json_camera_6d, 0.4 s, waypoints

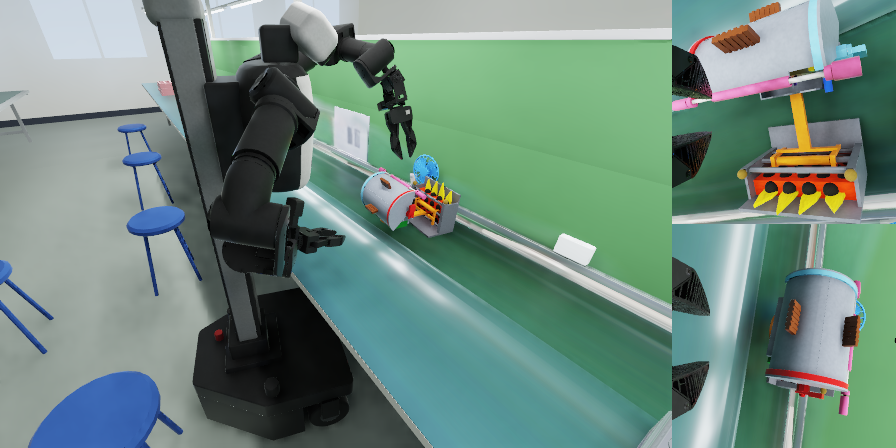R 8 37 1008, 72 -7 69, 67 32 -67, 40. L 249 -246 1102, 24 93 27, 95 -28 14, 28. Camera 647, 0 -86 -51
{"right": {"position": [0.008, 0.037, 1.008], "rotation": [0.170, -0.945, -0.281, 0.670, 0.320, -0.670], "gripper": 0.040}, "left": {"position": [0.249, -0.246, 1.102], "rotation": [-0.203, -0.219, 0.954, 0.949, -0.284, 0.137], "gripper": 0.028}}

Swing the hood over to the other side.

{"right": {"position": [0.008, 0.037, 1.007], "rotation": [0.170, -0.945, -0.280, 0.666, 0.320, -0.674], "gripper": 0.041}, "left": {"position": [0.267, -0.257, 1.108], "rotation": [-0.187, -0.173, 0.967, 0.958, -0.251, 0.140], "gripper": 0.028}}
